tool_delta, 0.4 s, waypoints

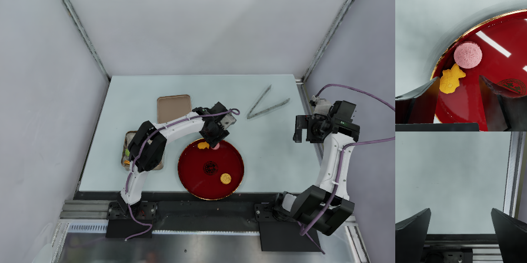R 413 757 416, 1 83 56, 100 0 -1, 85. L 42 901 481, 27 94 21, 58 2 -82, 56. Camera 959, -2 86 51, 100 2 0

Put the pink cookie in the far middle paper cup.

R500500500500500500500 L515514508497500504499
